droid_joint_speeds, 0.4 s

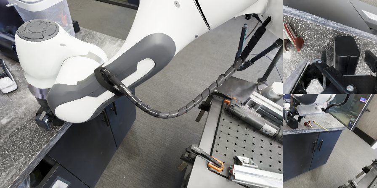R joints 7 66 18 -63 -24 145 6, 800 265 42, 28 11 -95, -37 93 0, 68. Camera 400 382 535, 30 -54 -79, -87 -49 0

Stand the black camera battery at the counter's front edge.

[0.00, 0.00, 0.00, 0.00, 0.00, 0.00, 0.00, 0.19]
